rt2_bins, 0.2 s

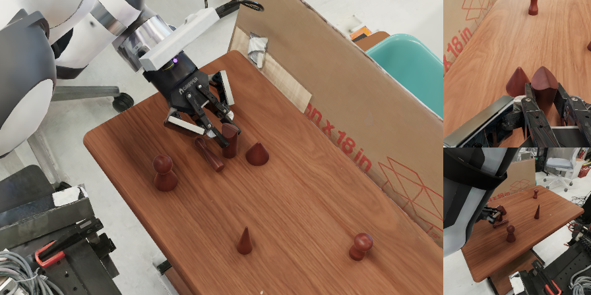R 603 147 49, 23 -83 -50, -96 -26 -1, 27. Camera 326 -242 769, 30 44 -85, 83 -56 0

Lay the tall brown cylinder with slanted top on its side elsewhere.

0 126 123 145 135 115 118 255
